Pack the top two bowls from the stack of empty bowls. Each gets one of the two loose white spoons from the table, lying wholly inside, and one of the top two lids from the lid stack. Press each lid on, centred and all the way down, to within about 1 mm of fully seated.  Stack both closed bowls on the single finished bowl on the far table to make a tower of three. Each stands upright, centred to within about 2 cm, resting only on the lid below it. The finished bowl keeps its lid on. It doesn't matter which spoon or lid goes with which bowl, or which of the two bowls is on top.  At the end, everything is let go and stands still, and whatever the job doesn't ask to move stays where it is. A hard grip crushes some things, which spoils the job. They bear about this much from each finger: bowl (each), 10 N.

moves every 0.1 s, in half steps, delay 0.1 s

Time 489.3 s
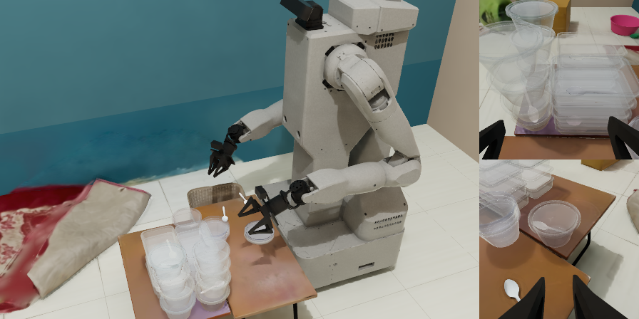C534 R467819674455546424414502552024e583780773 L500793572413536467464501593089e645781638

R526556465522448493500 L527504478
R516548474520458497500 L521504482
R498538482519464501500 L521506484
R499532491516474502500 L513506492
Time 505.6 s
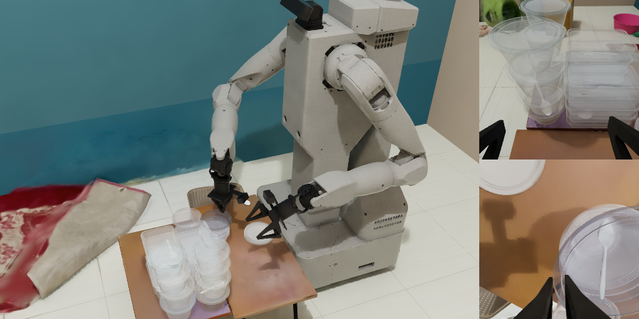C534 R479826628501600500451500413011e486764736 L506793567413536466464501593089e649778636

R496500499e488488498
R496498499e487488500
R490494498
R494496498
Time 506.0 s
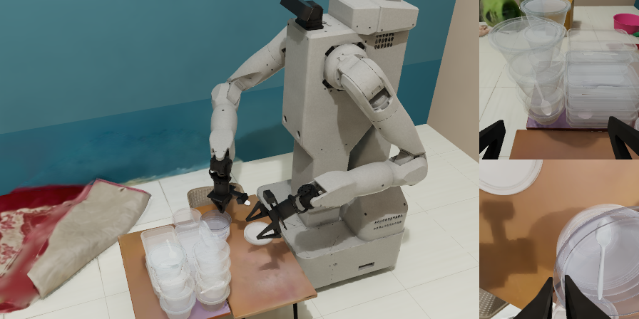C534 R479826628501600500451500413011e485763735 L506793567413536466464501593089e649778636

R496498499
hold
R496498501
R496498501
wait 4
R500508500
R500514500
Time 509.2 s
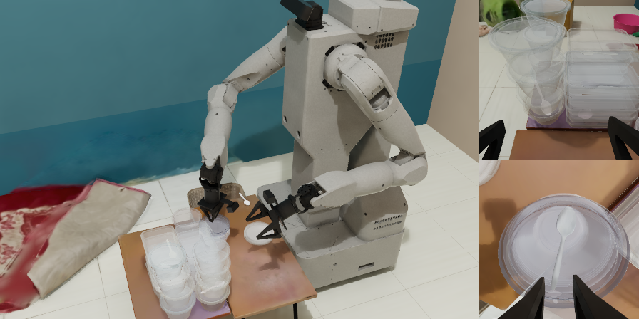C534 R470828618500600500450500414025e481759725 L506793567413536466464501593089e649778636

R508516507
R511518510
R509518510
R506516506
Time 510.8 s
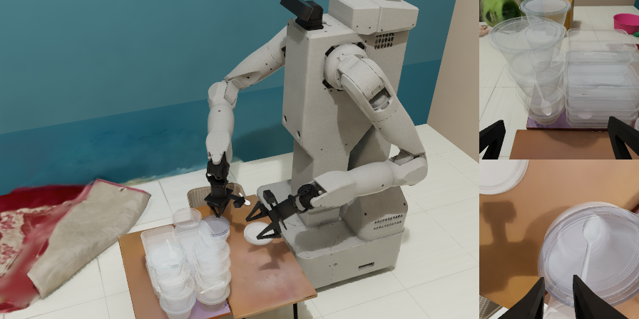C534 R477828626501600500450500413025e481759732 L506793567413536466464501593089e649778636

R501510509
R499510504
R500510500
R502510501
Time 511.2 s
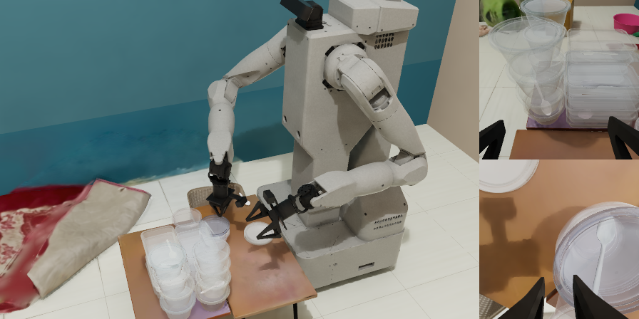C534 R478830628500600500451500413025e481759735 L506793567413536466464501593089e649778636

R502508501
R502504501
hold
hold
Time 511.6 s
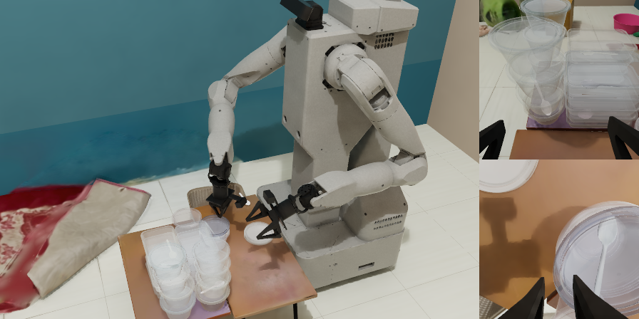C534 R478831628500600500451500413025e481759735 L506793567413536466464501593089e649778636

R503506499
R503512499
R503514499
R503512499
R503510497
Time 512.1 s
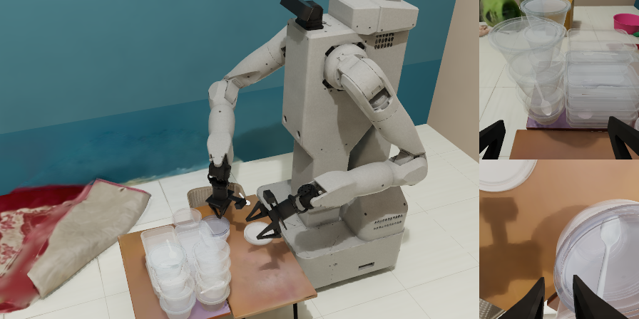C534 R477833629500600500450500413025e481760735 L506793567413536466464501593089e649778636

R504508495
R501502496500498500495
R501496498499500502495
R500496500500500500495
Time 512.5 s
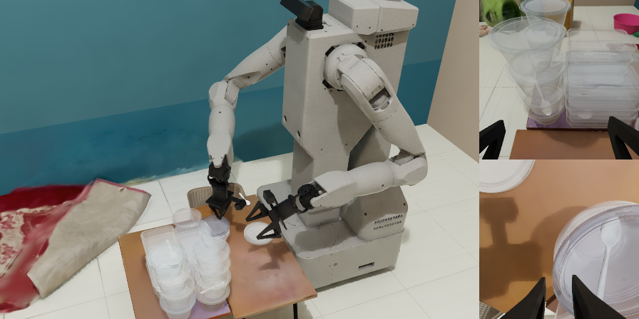C534 R477833628501600500450500413021e482760735 L506793567413536466464501593089e649778636

R500498500500500500495
R501498498500500500495
R500498500500500500495
R500498500500500500495
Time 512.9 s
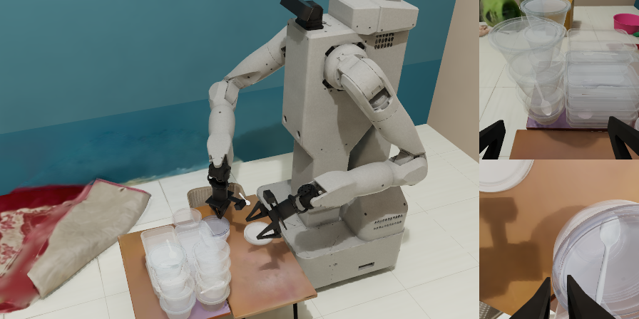C534 R477833628500600500450500413014e482760735 L506793567413536466464501593089e649778636

R500498500500500500495
hold
hold
hold
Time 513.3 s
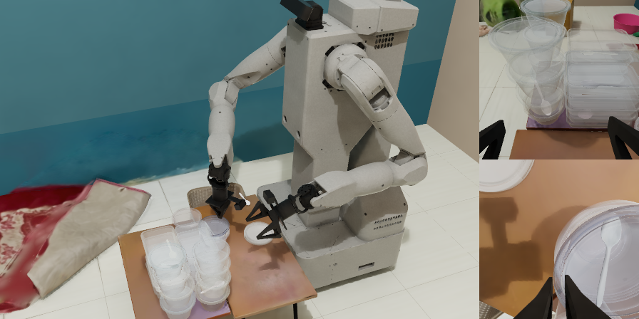C534 R477833628500600500450500413011e482760735 L506793567413536466464501593089e649778636

R497490501500500500495
R495482502500500500508
R498460506
R502440507
R499414508
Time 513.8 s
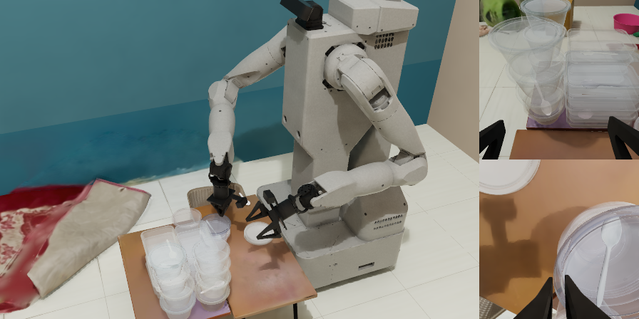C534 R479830628501600500451501413011e481759735 L506793567413536466464501593089e649778636

R494396504
R465394515
R438404531e453432536
R407456558e465440555
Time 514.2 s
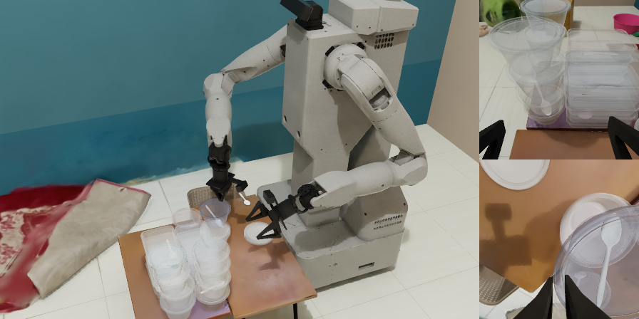C534 R477811630502600499451500413011e475752739 L506793567413536466464501593089e649778636

R383494570
R393526572
R415538569
R438532548
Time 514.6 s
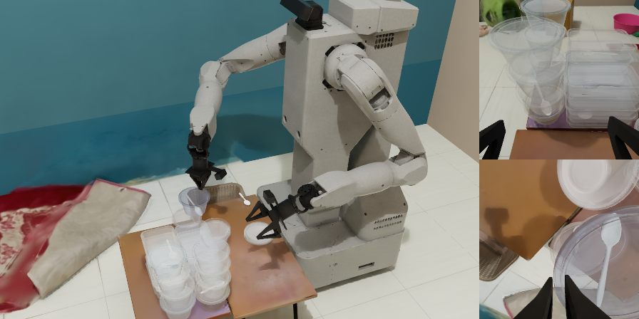C534 R457809642500600499451499413011e471744748 L506793567413536466464501593089e649778636

R454530534
R477530515
R494528506
R504522501e501500498
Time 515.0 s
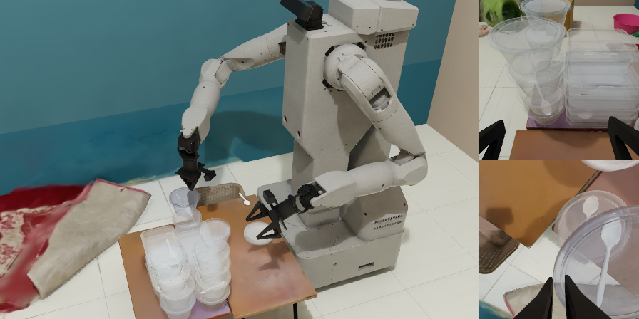C534 R448815648500600501450500413011e472744752 L506793567413536466464501593089e649778636

R505518498e499498497
R503512499
R497506497
R499502496
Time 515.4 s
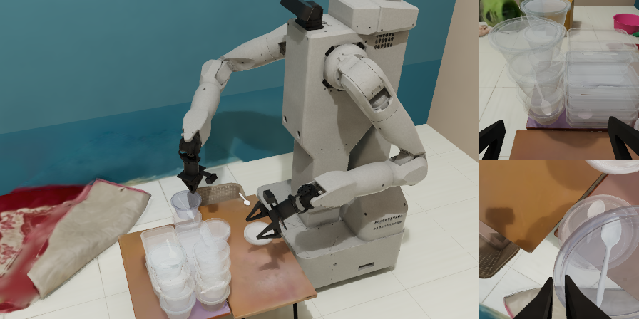C534 R450819649501600501450501413011e472744752 L506793567413536466464501593089e649778636

R499500496
R501500496
hold
hold
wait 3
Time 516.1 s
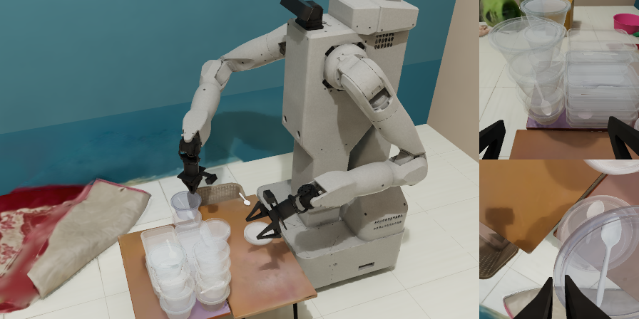C534 R450819648501600501450501413011e472744752 L506793567413536466464501593089e649778636

hold
R503512499
R506524496
R503522497
R504518499
R502514501
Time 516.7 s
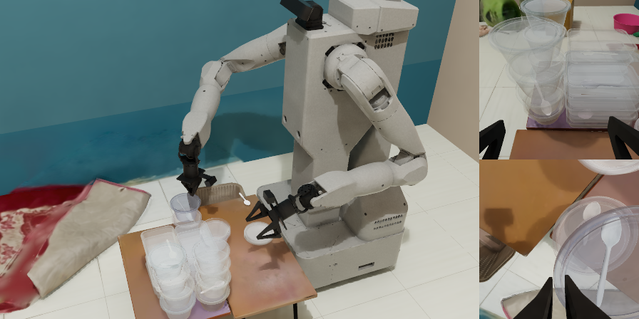C534 R449821647500600500450500413011e473745751 L506793567413536466464501593089e649778636

R502512501
R502508501500498500515
R502504501499498502515
R501502503501500503510
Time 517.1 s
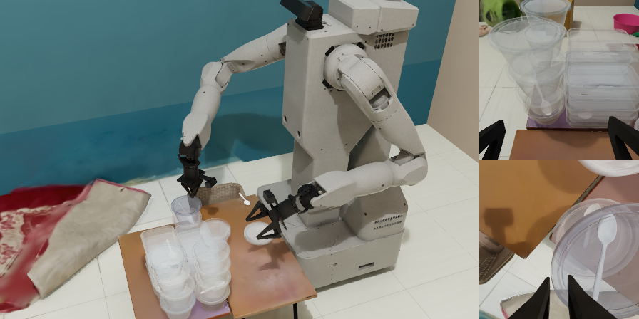C534 R449823647501600499450500413020e473746751 L506793567413536466464501593089e649778636

R501502503
R501504504
hold
R504474501499500497500
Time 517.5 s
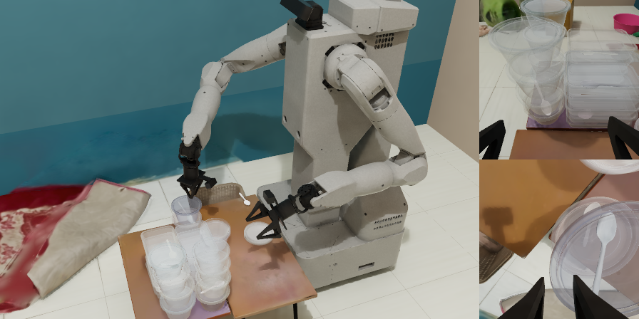C534 R449823647500600499450499413025e473746751 L506793567413536466464501593089e649778636

R506450502498502495500
R535452526486510480500
R552462551477520468500
R559506572477526464500
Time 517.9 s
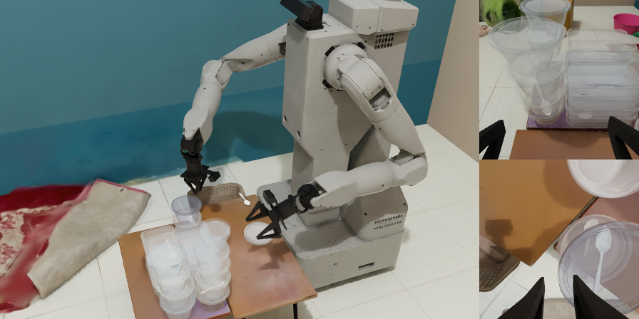C534 R455814646509599492448498415025e474745755 L506793567413536466464501593089e649778636

R554542569487520472500
R564558559485516471500
R550536537483514477500
R548530539482518479500
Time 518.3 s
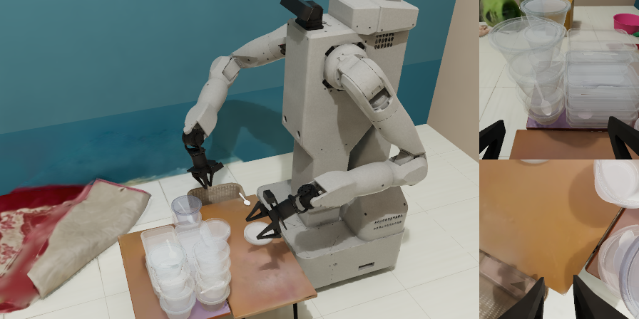C534 R466821658527593477436500423025e484748772 L506793567413536466464501593089e649778636

R538530542485518482500
R544536548484520479500e562516563
R544536544485518482500e559514555
R561544548483522481500e567510563
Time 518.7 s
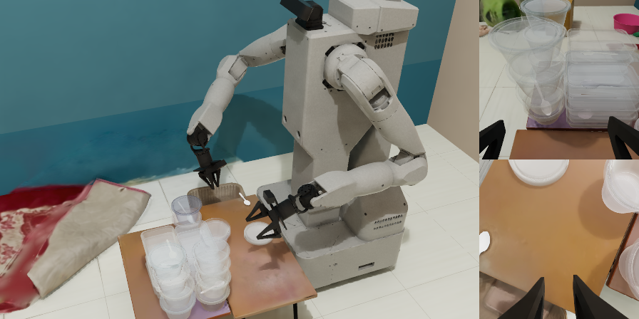C534 R472825663534586462427498431025e493751782 L506793567413536466464501593089e649778636

R555540548488518485500
R557542553488518485500
R545532540489518490500
R550534544490520492500
